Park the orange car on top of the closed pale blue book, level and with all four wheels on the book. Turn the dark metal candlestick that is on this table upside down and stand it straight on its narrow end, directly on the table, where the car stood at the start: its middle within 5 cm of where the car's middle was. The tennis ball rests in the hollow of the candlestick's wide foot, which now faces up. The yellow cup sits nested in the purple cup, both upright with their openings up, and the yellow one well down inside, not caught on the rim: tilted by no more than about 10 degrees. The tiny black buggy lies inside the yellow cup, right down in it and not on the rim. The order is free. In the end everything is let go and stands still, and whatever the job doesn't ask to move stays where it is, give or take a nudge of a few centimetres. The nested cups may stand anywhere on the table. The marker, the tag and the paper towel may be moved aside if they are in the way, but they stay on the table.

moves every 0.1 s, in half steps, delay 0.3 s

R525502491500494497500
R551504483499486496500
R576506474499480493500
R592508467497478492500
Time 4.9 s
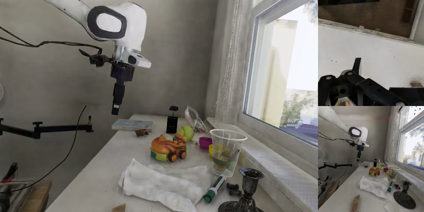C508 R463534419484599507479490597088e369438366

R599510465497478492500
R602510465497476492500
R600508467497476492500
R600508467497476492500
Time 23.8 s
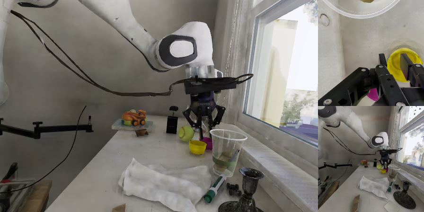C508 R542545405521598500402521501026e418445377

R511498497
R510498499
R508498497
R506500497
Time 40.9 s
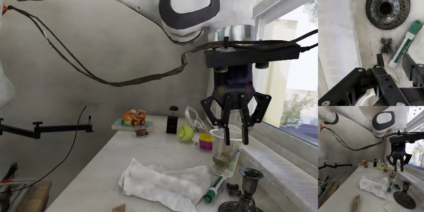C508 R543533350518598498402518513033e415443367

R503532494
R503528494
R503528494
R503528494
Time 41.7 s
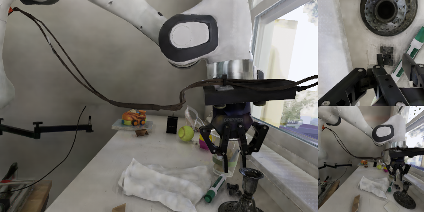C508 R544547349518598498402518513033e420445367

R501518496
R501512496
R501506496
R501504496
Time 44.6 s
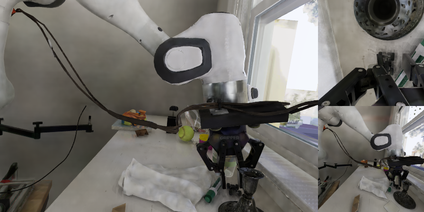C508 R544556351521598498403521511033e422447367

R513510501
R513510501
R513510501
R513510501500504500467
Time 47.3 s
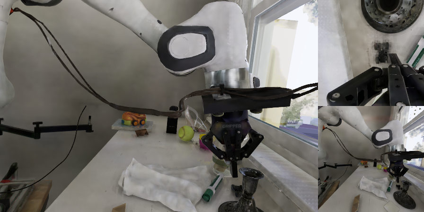C508 R545549352520598497403520512000e420446367

R492476509
R492480509
R492488509
R493498507
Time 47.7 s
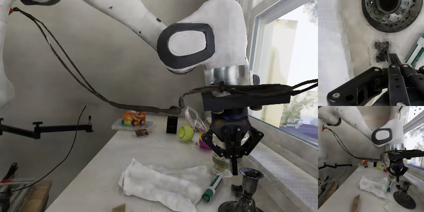C508 R545547352521598497403521512000e419445367

R494504506
R499506501
R501504499
R504502499
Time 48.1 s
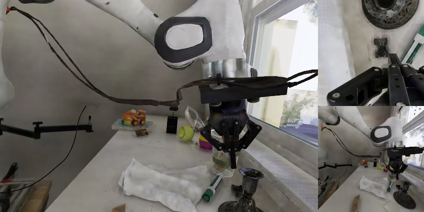C508 R544545353521598498403521512000e417444367

R506500497
R506500497
R506500497
R506500497
R506500497
R506500497
R504500499
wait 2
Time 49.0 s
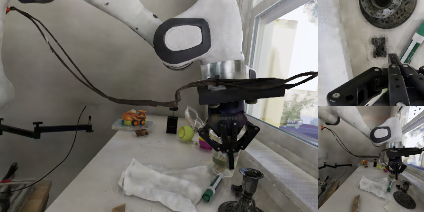C508 R543545353521598498403521512000e417444368

hold
R501500499503516500514
R499498496507532499500
R496494496510544499505
R496492496510548499494
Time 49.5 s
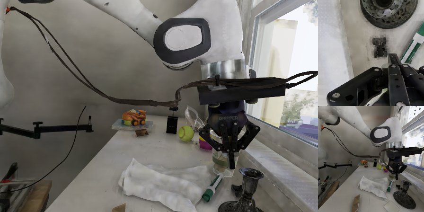C508 R544545353521598498403521513002e417444368

R491490497510550499500
R490488499510552499500
R489486500510552499507
R486484497510552499507
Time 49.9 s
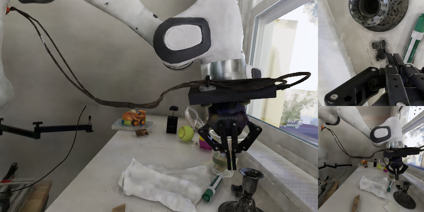C508 R543545352521598497408521533006e417444368

R483484497510552499510
R482484496510552499500
R479486496510552499506
R476488499510552499500
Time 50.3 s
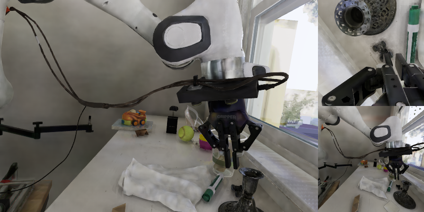C508 R543544351522597496421520558013e417444368

R475488497510552499506
R475488500511552500500
R475488497510552499507
R475488497510552499500
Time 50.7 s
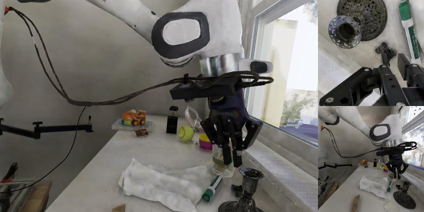C508 R543543350523597495440518578020e416443368

R475488497510552499506
R475488497510552499500
R475488497510552496507
R475488497508552494500
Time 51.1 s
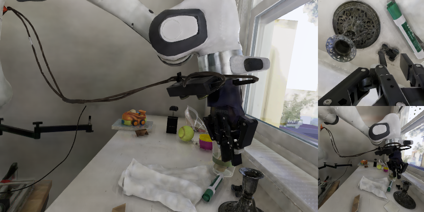C508 R542541350523597494464514592027e414443368

R475488497507552490507
R475488497506550489500
R473490496506550486506
R472490495504550484500
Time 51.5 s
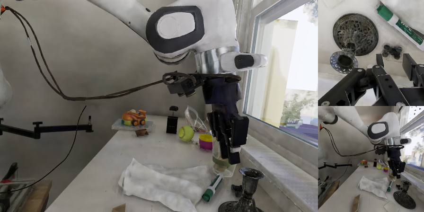C508 R540540349524597492494510599034e412442368

R472490495503548480506
R472490495500546477500
R470492493497544475507
R469492495494542472500
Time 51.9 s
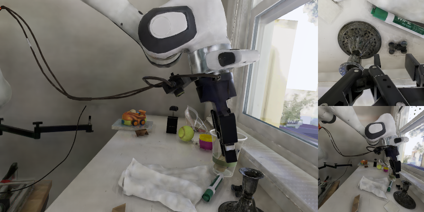C508 R539538348529595486521508597040e408441367

R469494495490538468500
R469494495487534465500
R469496495484530462500
R470494490483526461500
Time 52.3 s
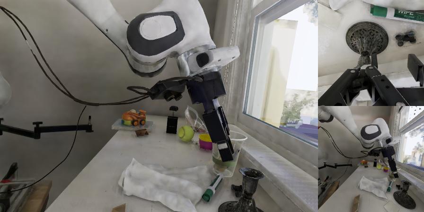C508 R538537346539588474543507590047e404439367

R472494486481526462505
R473490482481526462505
R477488480480526461506
R479484476477528461500
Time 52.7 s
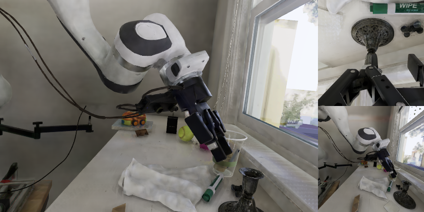C508 R536538346551576459557506582048e400438367

R483484477483522472500
R487482482489514483500
R490480482491510492500
R491480480493506496500
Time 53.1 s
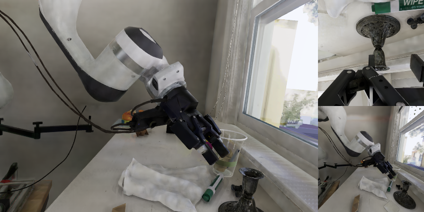C508 R534539345559561447566501575054e399438368

R491482480494506497500
R491482483493504499500
R491486486496504499500
R493492490
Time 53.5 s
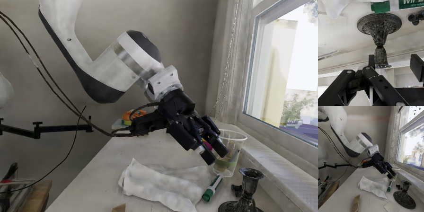C508 R534538345559559445568500573054e399438368

R494498494
hold
hold
hold
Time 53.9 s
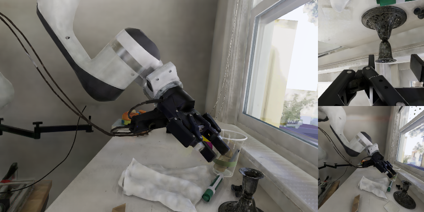C508 R533536343559557443569500572054e397438368

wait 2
R518520487
R535540473
R552556459
R569568450
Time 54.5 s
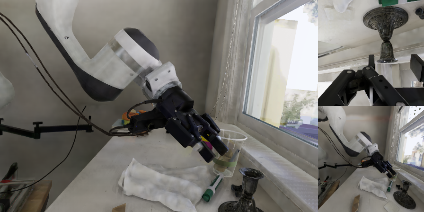C508 R533536342559557443569501572054e398438368

R580572447
R583570450
R569556464
R552538481
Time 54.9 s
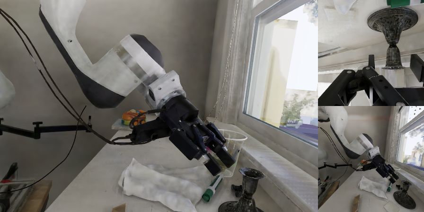C508 R536541337558556441570502571054e403439367

R538524496
R527512501
R521508501
R518508501
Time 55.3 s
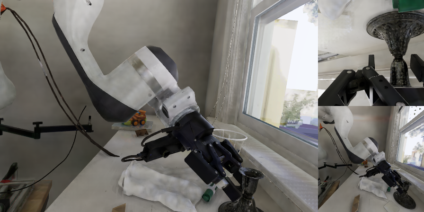C508 R543548331558556441570502571054e413442366

R518510501
R516510501503496500460
R511510500500498500460
R507506501500500500460
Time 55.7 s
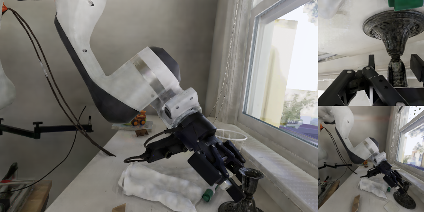C508 R544548331558557442570502572054e415443366

R504502504500500500460
R501498504500500500469
R499498501500500500477
R497498500500500500477
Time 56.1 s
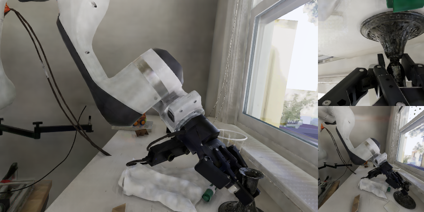C508 R545550330559557443569501572027e416444366

R497498500500500500477
hold
hold
hold
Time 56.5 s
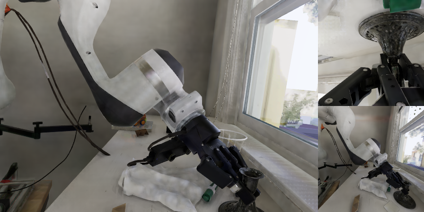C508 R546550331559557443569501572023e416444366

hold
R497488500
R496478501
R492462500
R487448501
R472438500
R458434500
R458452500
R462472502
R470488502
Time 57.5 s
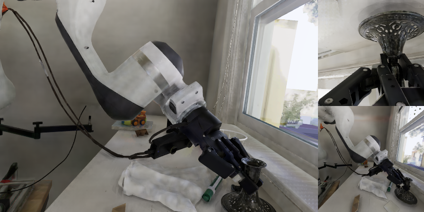C508 R546544331560556443569499572023e414443366

R476498502500500506490
R480500500500500506490
R483498500
R486494500
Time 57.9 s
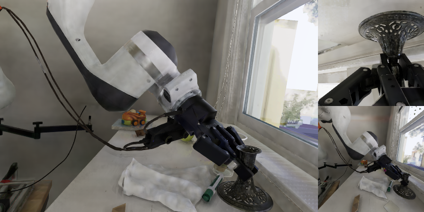C508 R543539331561556443569499572023e408441366

R489494500
R493494499
R496498499
hold
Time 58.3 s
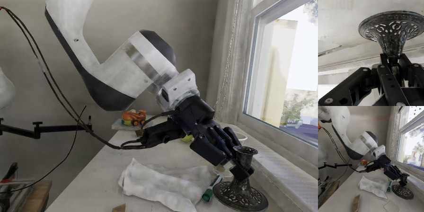C508 R542539331559557443569500572023e407440366

hold
R503502497
R504502499
R504502499
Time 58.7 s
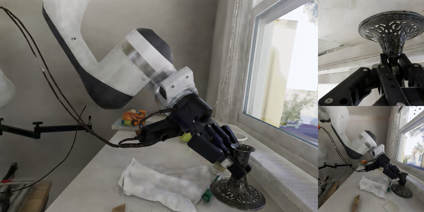C508 R540539331559557443569501573023e406440366

R504502499
R504502499
R504502499
R504502499
R497478514
R492454531
R478442551510506501490
R462436567521512501490
R445452570531518503490
R434470564538520504490
R428488556542522505490
